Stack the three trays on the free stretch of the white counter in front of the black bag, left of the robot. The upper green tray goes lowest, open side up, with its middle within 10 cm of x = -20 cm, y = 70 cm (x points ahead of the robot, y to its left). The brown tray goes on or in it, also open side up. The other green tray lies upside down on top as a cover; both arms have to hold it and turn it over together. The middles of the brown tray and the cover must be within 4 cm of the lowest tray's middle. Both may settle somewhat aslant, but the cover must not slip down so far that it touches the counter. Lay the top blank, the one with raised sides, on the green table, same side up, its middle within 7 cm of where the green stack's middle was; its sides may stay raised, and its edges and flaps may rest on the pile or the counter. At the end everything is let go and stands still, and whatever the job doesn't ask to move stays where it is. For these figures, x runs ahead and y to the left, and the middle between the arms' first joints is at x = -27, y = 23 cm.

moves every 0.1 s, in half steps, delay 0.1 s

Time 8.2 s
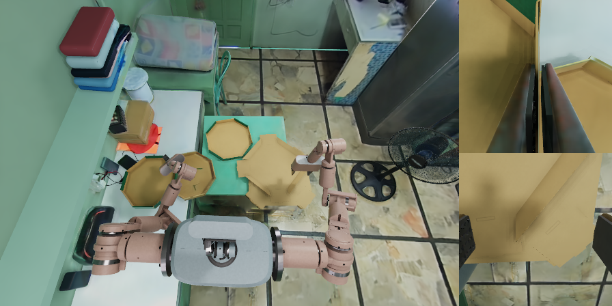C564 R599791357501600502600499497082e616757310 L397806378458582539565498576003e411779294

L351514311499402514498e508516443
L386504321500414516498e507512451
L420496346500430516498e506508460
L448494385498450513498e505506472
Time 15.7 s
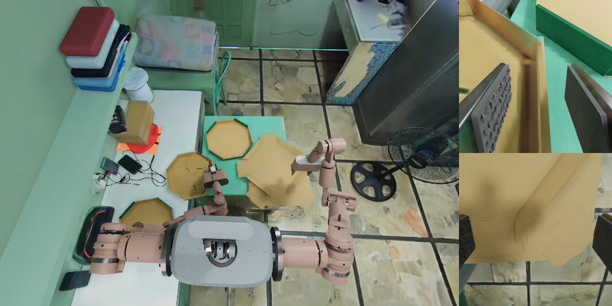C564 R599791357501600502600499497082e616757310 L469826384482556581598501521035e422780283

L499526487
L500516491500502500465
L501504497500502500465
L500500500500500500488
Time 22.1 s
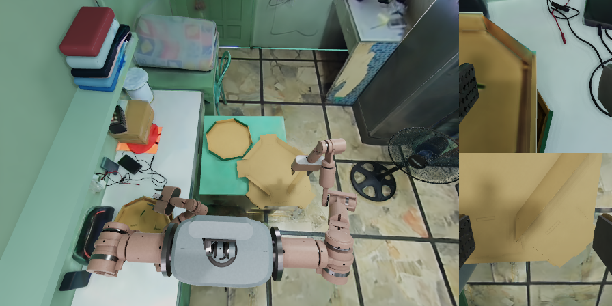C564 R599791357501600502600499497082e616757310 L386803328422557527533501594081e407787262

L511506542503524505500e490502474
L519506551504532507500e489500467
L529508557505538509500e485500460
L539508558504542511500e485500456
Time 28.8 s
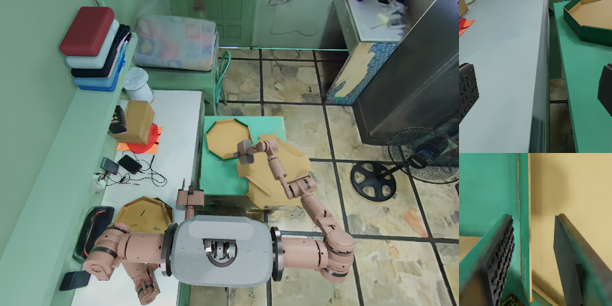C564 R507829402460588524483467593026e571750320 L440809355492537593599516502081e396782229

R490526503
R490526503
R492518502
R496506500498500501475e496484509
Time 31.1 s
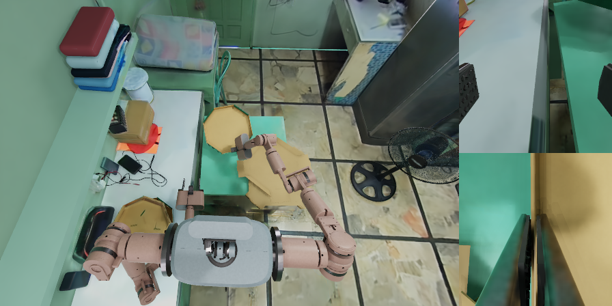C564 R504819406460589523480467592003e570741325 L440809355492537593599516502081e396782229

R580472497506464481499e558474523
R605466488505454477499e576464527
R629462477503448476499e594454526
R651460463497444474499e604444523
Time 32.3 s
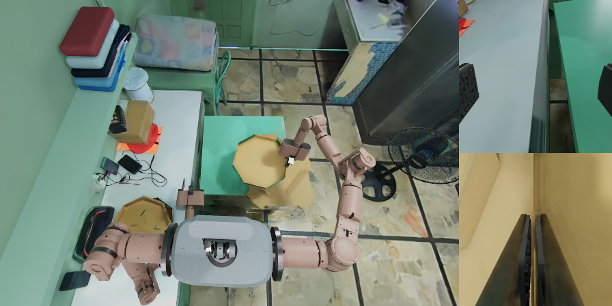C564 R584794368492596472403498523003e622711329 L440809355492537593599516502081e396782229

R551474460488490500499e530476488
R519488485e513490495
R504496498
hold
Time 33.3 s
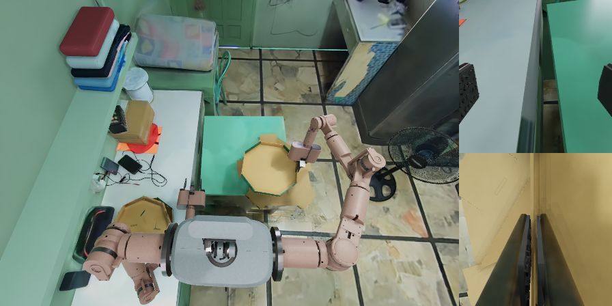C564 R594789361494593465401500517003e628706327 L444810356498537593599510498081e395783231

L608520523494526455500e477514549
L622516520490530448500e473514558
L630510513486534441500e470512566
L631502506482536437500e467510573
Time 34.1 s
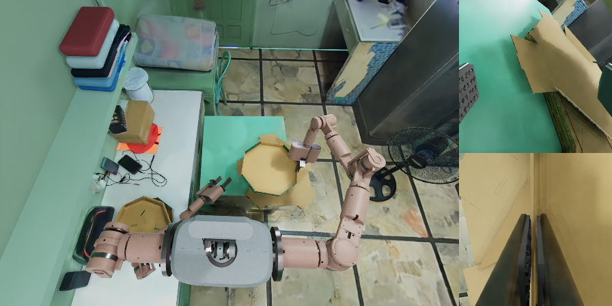C564 R594789361494593465401500517003e628706327 L493812358566529569563429470081e383787256

L553444489464528442500e467490577
L536440491466526450500e469488572
L520438496470524457500e470486566
L507438501470520462500e473484558
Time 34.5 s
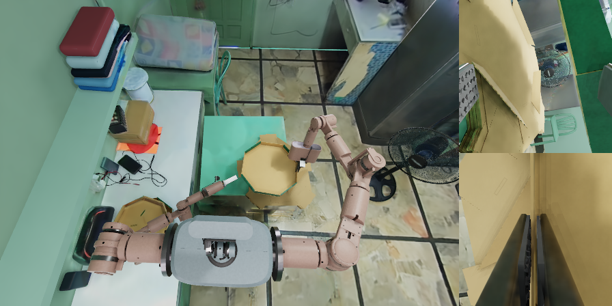C564 R594789361494593465401500517003e628706327 L504800355587512548523404484081e377785271

L501444502474516469500e479486546
L497458504484512479500e486490533
L496476505491506487500e490494519
L497490504497502495500e495496507
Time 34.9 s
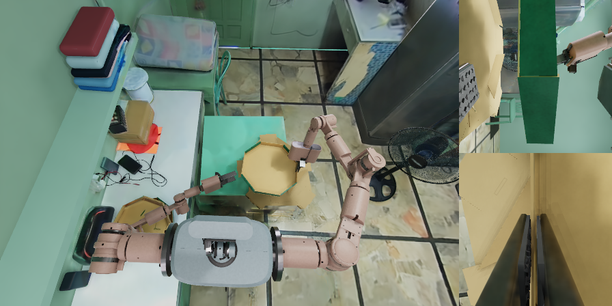C564 R594789361494593465401500517003e628706327 L505790355593501537501400499081e373783279

hold
hold
hold
hold
L512500500500500500488
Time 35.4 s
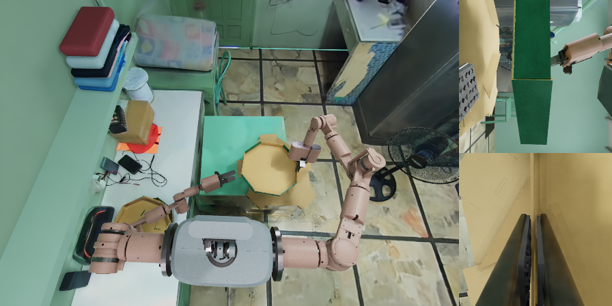C564 R594789361494593465401500517003e628706327 L504789355593500537500400500081e373782280

L523500504500500500488
L529500507500500500495
L531500506
L531498506
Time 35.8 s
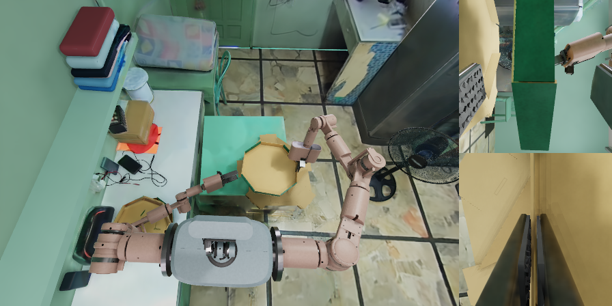C564 R594789361494593465401500517003e628706327 L508790356593500537500400500071e376783282

L529498507
L529498507
L521500505
L523500504
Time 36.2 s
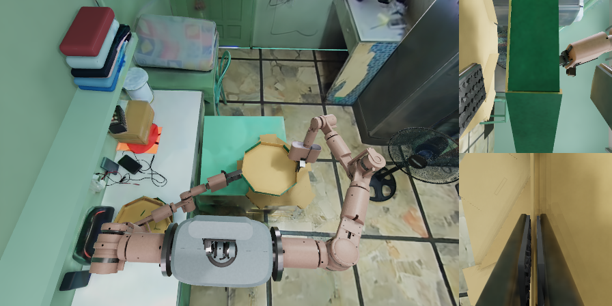C564 R594789361494593465401500517003e628706327 L514790357593500537500400501071e382783283

L526500506
L521498505
L508498502500500500460
L502500499500500500460
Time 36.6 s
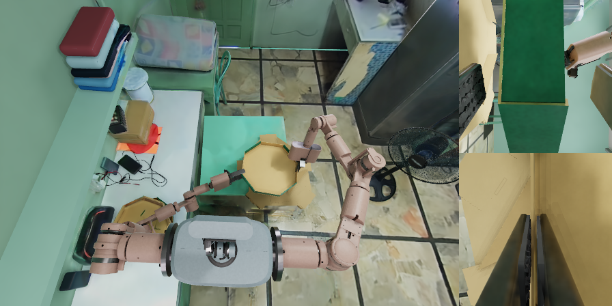C564 R594789361494593465401500517003e628706327 L518790358593500537500400501060e385784284

L500500500500500500481
L500500500500500500484
L500500500500500500484
L500500500500500500484
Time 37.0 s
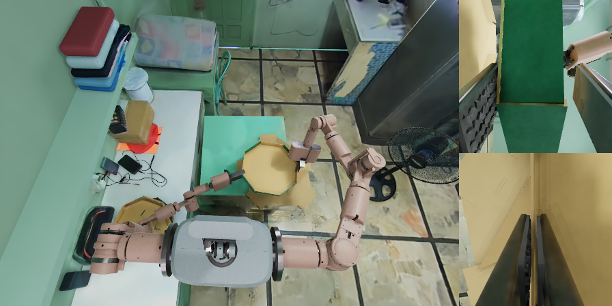C564 R594789361494593465401500517003e629705326 L518790358593500537500400501047e386783285

R505474527516500505499 L505466527516500505490
R511448553532500508499 L512432555532500508490
R515438565540500510499 L513418566539500508490
R516440562540500510499 L514420563540500510490
R516444558539500508499 L516424558539500508490
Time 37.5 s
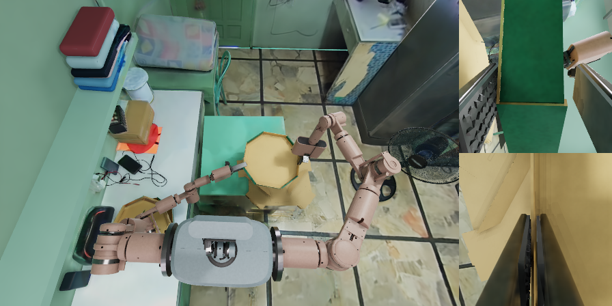C564 R596780371489598486402492516003e638700321 L520777368593497536505402479047e387780295

R516446555539500508499 L515426553539500508490e522474552
R517450552537500509499 L515430549537500509490
R518452549537500509499 L515432544540500510490
R517454548539502508499 L516436541539500508490
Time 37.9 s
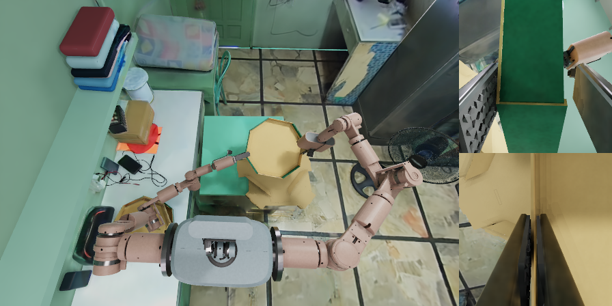C564 R599770383483598513403481513003e649697312 L523763378593493535511412454047e390774306

R515456544539502508499 L517438539539500508490
R515460540537500509499 L516440533539500508490
R517462539537500509499 L515444531537500509490
R517462536539502508499 L515448528537500509490
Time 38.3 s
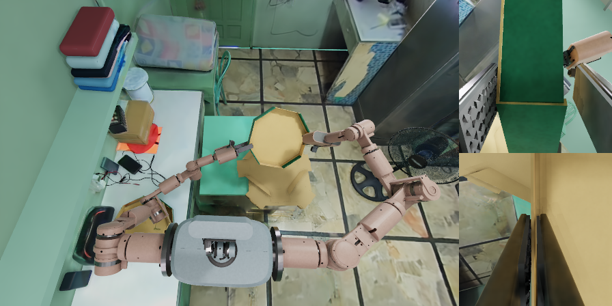C564 R601760392477589540404472506003e658697301 L526750386594490532516430431047e394769314

R516464533539502508499 L515448524537500509490
R515466531537500509499 L516450521537500509490
R515466531537500509499 L515454519539500508490
R514468526537502509499 L515456515536500508490e524480519
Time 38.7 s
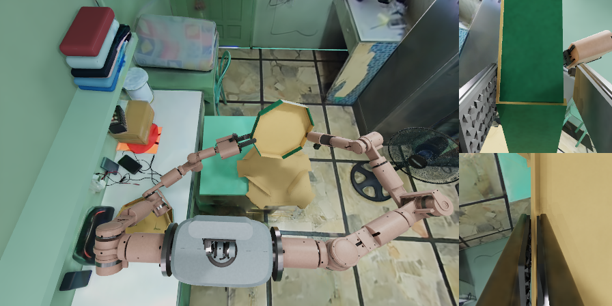C564 R604752400472573563406466497003e665699289 L529740390595488529520453414047e398763321

R515470524537502509499 L516456512537500509490
R516470521537500509499 L515458510537500509490
R513470520537500509499 L515458507536500508490
R514470517537502509499 L515460503538500507490
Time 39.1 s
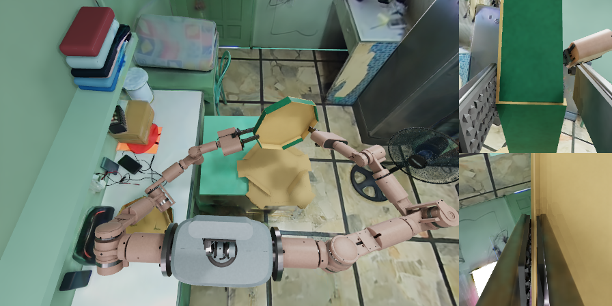C564 R606745405468550580408462487003e669702279 L532732392596487525522480405047e402759325

R513472516537502509499 L514462501537500509490
R511472512535500510499 L515462499537500509490
R510472510535500510499 L513462499537500509490
R510472510537502509499 L513464495536500508490
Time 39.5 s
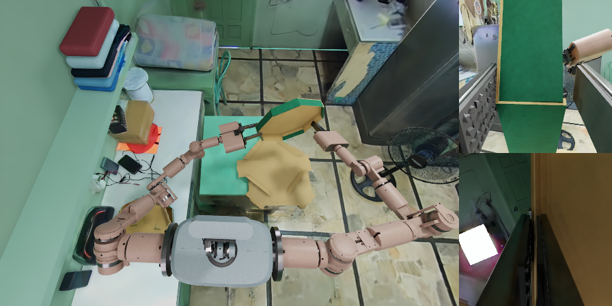C564 R608737409465524591411462476003e670705274 L536724392597486522523508403047e405754328

R509470509537502509499 L512466493536500508490
R510474506535502510499 L514466492536500508490e498472522
R507472505535500510499e490550508 L513466491537500509490e496468525
R505470504537498509499e486556512 L510466490537500509490
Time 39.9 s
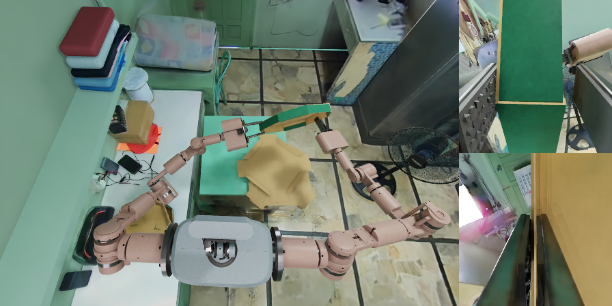C564 R610729411465496594413465466003e670712274 L538717390597487518522536409047e407750332

R505470502537500509499 L509466488537500509490
R506468499536500508499 L510466485536500508490
R504464500537500509499 L510466485536500508490
R504462498537500509499 L511468483536500508490
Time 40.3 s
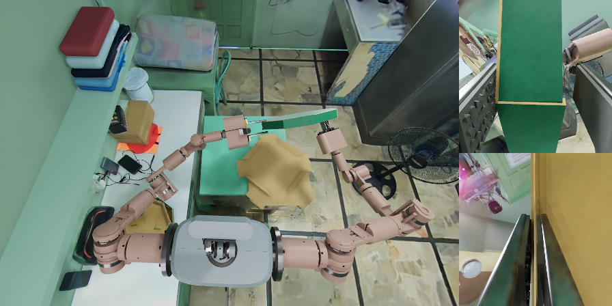C564 R612722411466469589415470457003e666722278 L541711387598489515518560422047e407744335

R503460496537500509499 L510466481539500508490
R503458494537500509499 L508466482539500508490e489462522
R503458494537500509499 L508464482537500509490e487458523
R501456493537500509499 L507464480537500509490
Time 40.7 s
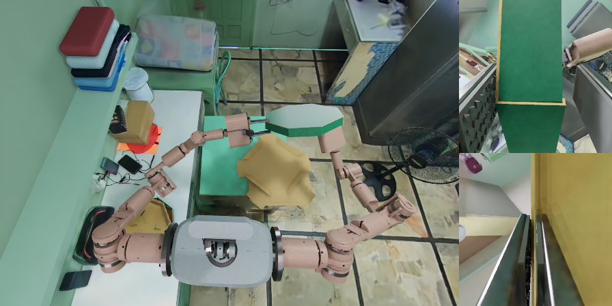C564 R613712410469444577417477450003e659732285 L543704384599491512514580442047e406739338

R501452490537500509499 L506464478539500508490
R500450488539500508499 L505464479539500508490
R500450488539500508499e433538557 L505462479539500508490
R498448488537500509499e431530561 L504460477539500508490
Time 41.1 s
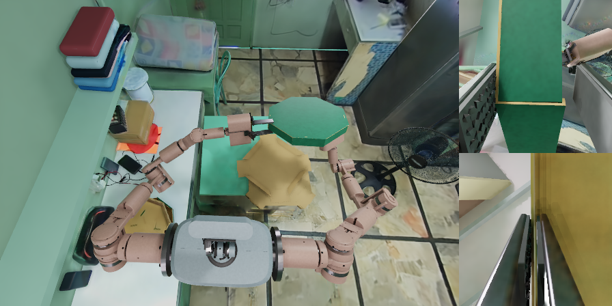C564 R615703407473423558418487444003e648740296 L544698379599495510508594466047e405731342

R499448485537500509499 L504460477537500509490
R498444483539500508499 L504458477539502508490
R498442483539502508499 L502456478539502508490e503464510
R496464493522500506525 L499474487523500504490
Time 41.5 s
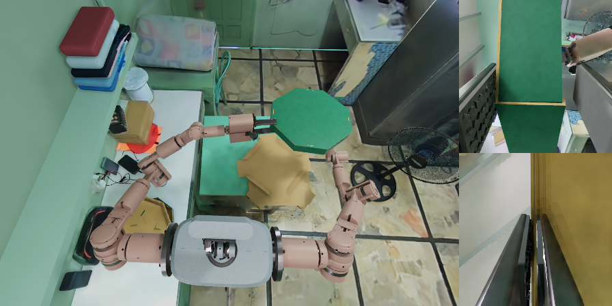C564 R615692403479409535418497442003e635743308 L545690375600499509501600493047e404723345

R496486500505500502525 L500488496507498501490
R500498500500500500511
hold
hold
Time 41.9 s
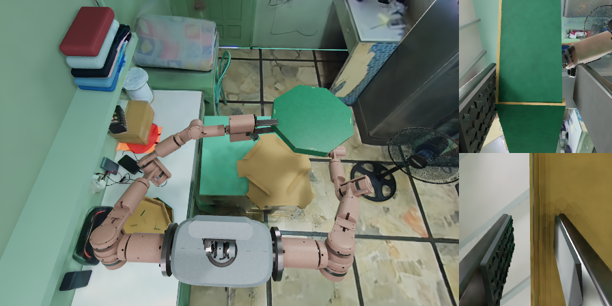C564 R615688403480406528418500442026e629741314 L545688373600500509500600499047e404720346

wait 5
L498480501
L500460500
L500430500
L500408500e520444507
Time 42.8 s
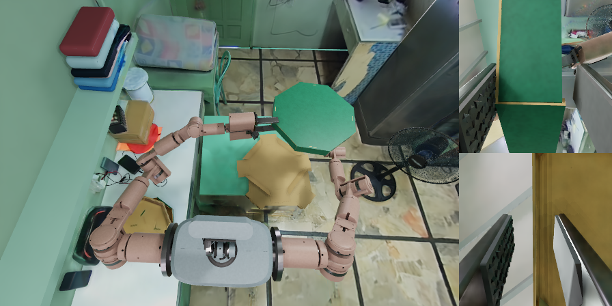C564 R615688403480406528418500442026e629741314 L545682373600500509500600500047e404717347

L500438500e517468502
L502478499
hold
hold
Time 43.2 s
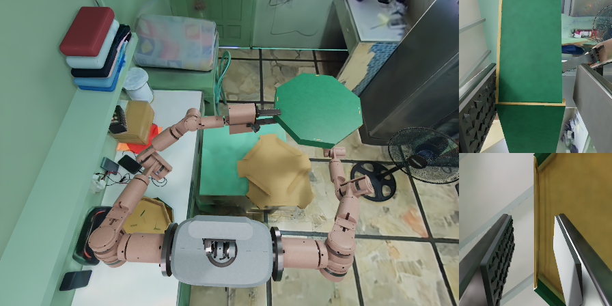C564 R615688403480406528418500442026e629741314 L545671373600499509501600500047e406710348

hold
hold
R495502503499498498500e499498503
R484504509495490496500e504494500
R470510516488482491500e516490496
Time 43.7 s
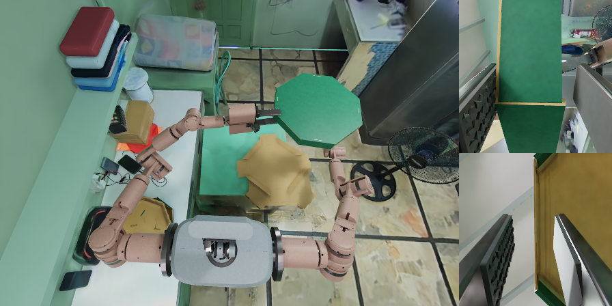C564 R614689403479407529419500441026e629741314 L545672373600499509501600500047e406710348

R455518522480474488500e526488490
R444528526473468485500e533482486
R433544528467462482500e537478484
R428562526459458479500e542474481
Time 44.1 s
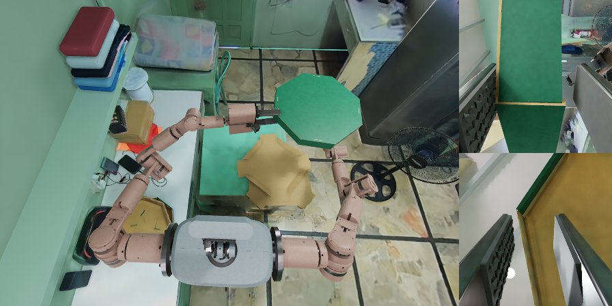C564 R604695408464415538434494425026e634739312 L545672373600499509501600500047e406710348

R426584523450458480500e549470478
R432606517443460479500e552466474
R439630506436462478500e553464471
R453650494431468478500e553460468
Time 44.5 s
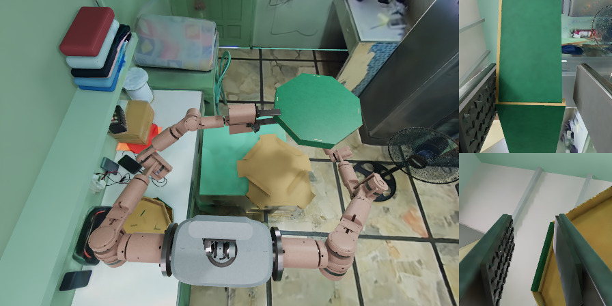C564 R588714413440439551458469415026e643733308 L545672373600499509501600500047e406710348

R472668479427474479500e551458465
R492684461423480481500e551456463
R513692445421486481500e547456461
R533694427421494484500e544456460
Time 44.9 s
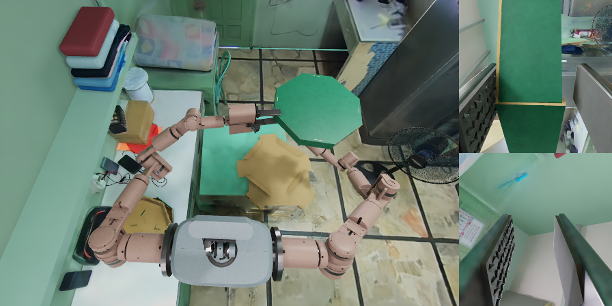C564 R583750407423480561467431436026e653724301 L545672373600499509501600500047e406710348

R552688412422500483500e543454458
R567680397425506484500e539456456
R575662388432512485500e536458457
R581648381436516487500e530462459
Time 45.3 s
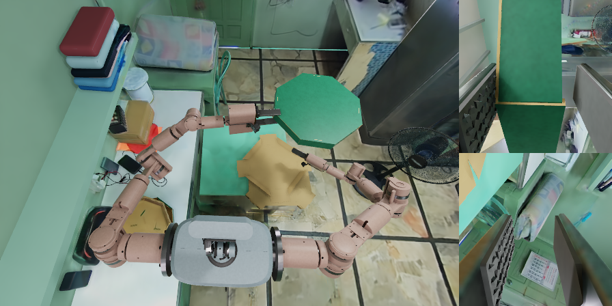C564 R593788388424523561459410483026e661716292 L545672373600499509501600500047e406710348

R581626382444516490500e525466463
R577604387451516490500e520470466
R567584397458516491500e518472470
R554564416468514492500e513478474
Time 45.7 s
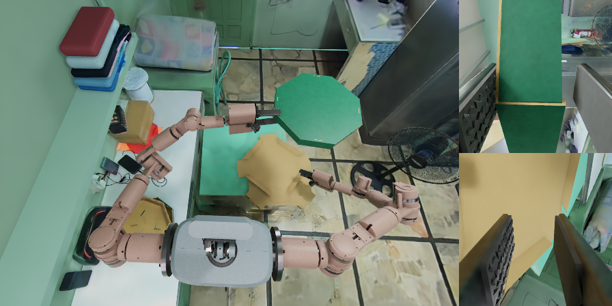C564 R609813364433551554454415524026e666709285 L545672373600499509501600500047e406710348

R541544437477512495500e510484481
R524524461486506496500e505490488
R510508485e503496496
hold
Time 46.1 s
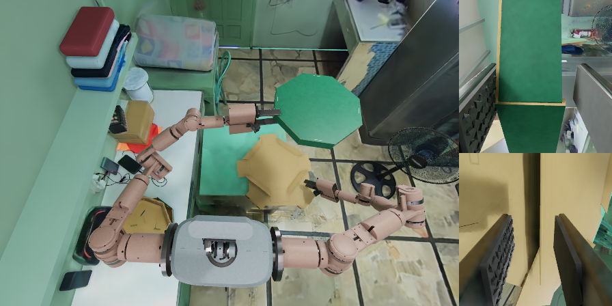C564 R616821353439562550453421540026e668706282 L545672373600499509501600500047e406710348

hold
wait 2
L499504498e502506499
L500514496497504499490e501516497
L499526494496506500490e502526495
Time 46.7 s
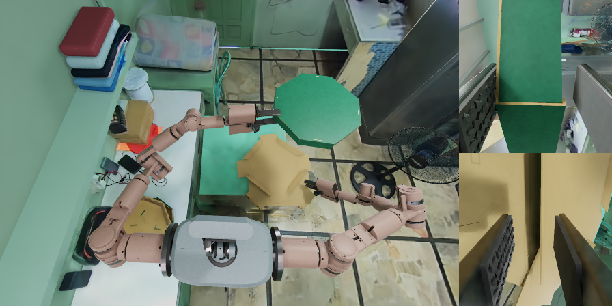C564 R616821353439562550453421540026e668706282 L545673373600500509500600500047e406712347

L499538489493506499490e502540492
L497550486492508498490e500554488
L494560481491510496490e500566484
L491568475487512493490e501578477
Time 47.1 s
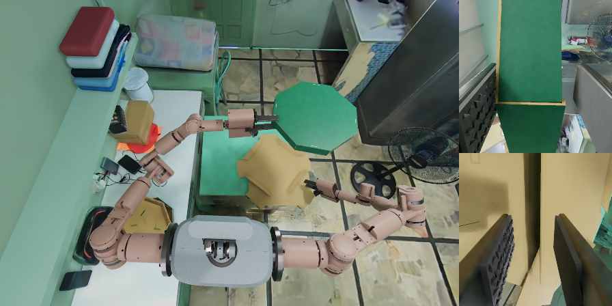C564 R616821353439562550453421540026e668706282 L544681371600499504501600496047e407720345

L490574469486514492490e503588469
L487576464484516491490e504594461
L482576459483516486490e504600450
L476576456483514482490e503606439
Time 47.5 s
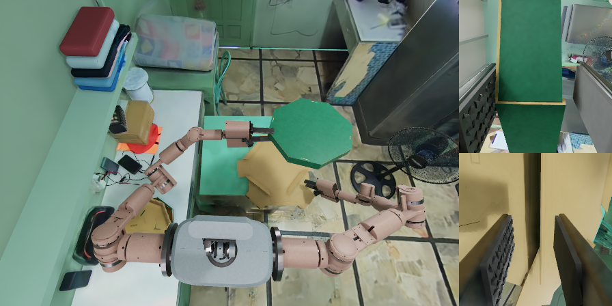C564 R616821353439562550453421540026e668706282 L542696365600493494507599488047e407738338

L471576452482514480490e501608427
L464570451482512476490e503608414
L458564452480508472490e502606401
L449562453480504468490e502602387
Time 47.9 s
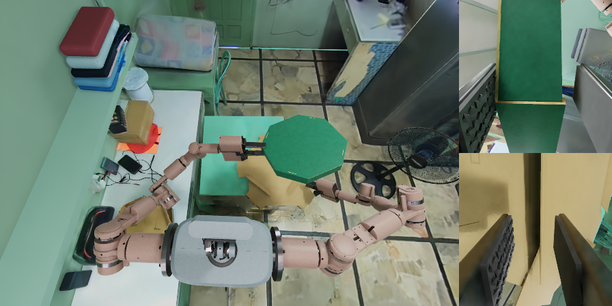C564 R616821353439562550453421540026e668706282 L535711355596476486520595478047e408759323

L439560456481498465490e501596374
L431558462480492463490e502586362
L423560467480486463490e502574353
L414562472479480461490e501560344
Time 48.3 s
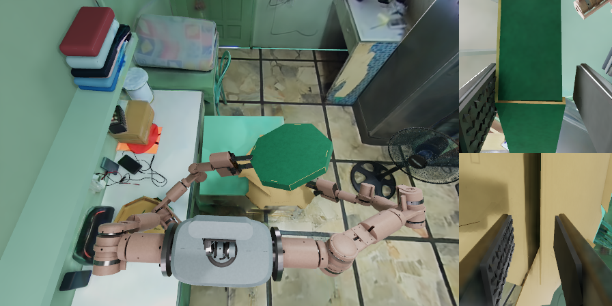C564 R616821353439562550453421540026e668706282 L523722346587451493545584470047e408777297

L404564475477472462490e502546337
L396570477476464465490e500530329
L386576476477456471490e501514326
L378584473475452475490e501496326
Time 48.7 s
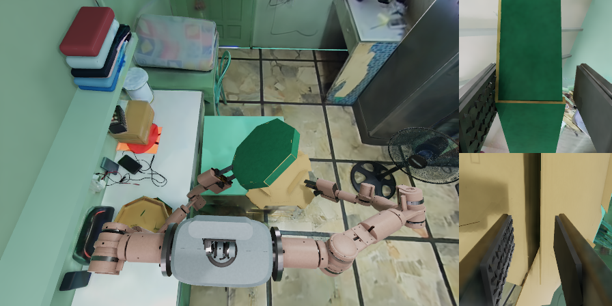C564 R616821353439562550453421540026e668706282 L502735341570432519571566474047e408785265

L372592465473446480490e502480328
L368596458473444488490e502462333
L364600447470440496490e501448340
L360600436470438503490e500434347
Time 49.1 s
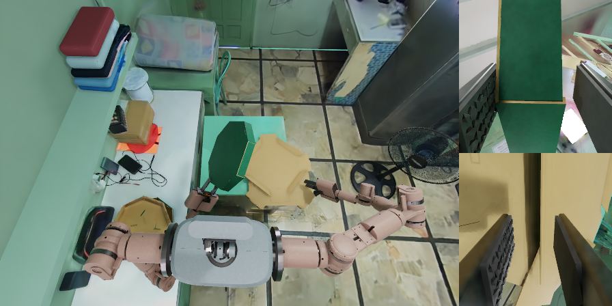C564 R616821353439562550453421540026e668706282 L476753334547431555584555497047e408780231

L358598420468438508490e502420358
L360592408467440516490e503410368
L364584397466442521490e504402382
L366574389464444526490e503396393
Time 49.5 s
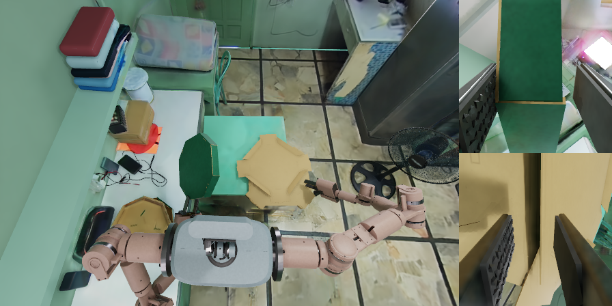C564 R616821353439562550453421540026e668706282 L447772317521449583573564521047e409765203

L371562381464448529490e504394407
L379550375465454533490e502394421
L386536375466458534490e505394434
L395522380466462534490e504398445
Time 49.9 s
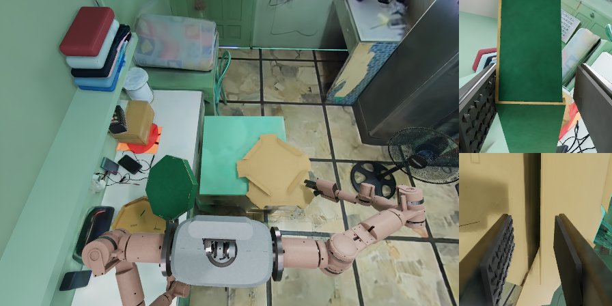C564 R616821353439562550453421540026e668706282 L420784293497472596547585526047e409744185

L404510384468466533490e505402454
L415502391470472532490e504410466
L426494402473476531490e503418473
L437488414476480527490e503428480
